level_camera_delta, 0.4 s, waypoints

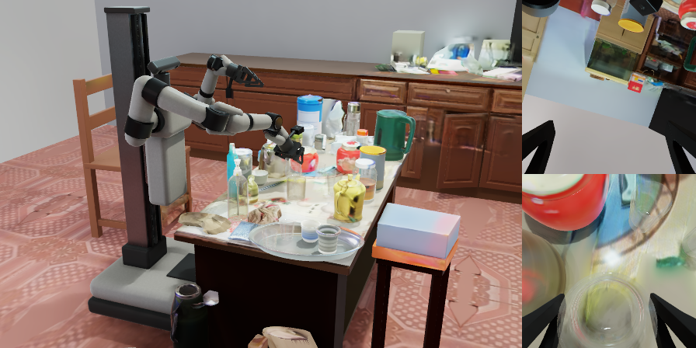R 138 692 2061, 39 79 47, 77 1 -64, 68. L -10 382 2100, 88 36 -31, 20 31 93, 89. Camera 786, 0 34 94, 100 0 0

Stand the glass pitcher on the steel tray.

R494408363499508499494 L500500500500500500499
